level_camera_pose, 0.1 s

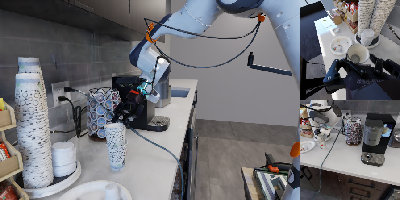R -127 256 726, -48 65 -58, -69 13 72, 84. Camera 438, 0 21 98, 100 0 0
R468564431452565442431513572084

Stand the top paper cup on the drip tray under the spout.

R467564430452566442432514572083
